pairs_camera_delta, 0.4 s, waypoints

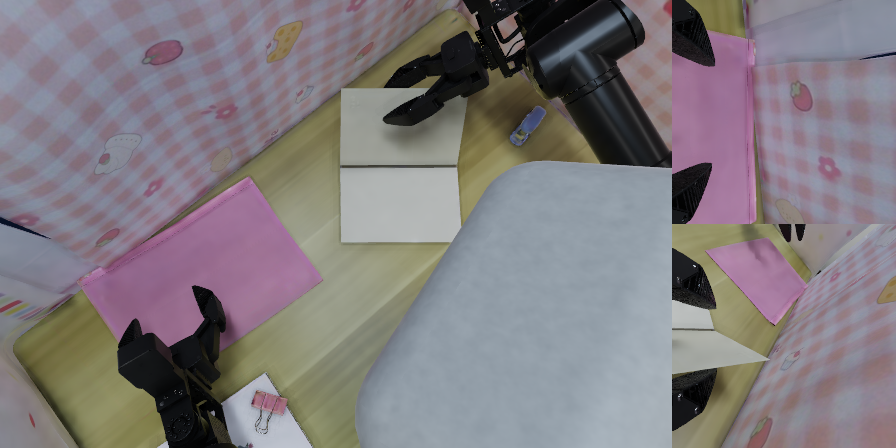R 82 -193 836, -82 35 45, 0 -79 62, 60. L -261 116 779, -41 -57 71, 86 -49 11, 92. Camera 886, 0 -22 -97

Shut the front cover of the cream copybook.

R: position x=+1 y=+61 z=-41 rotation rx=+0.7 ry=-0.1 rz=+0.9 grip=-1
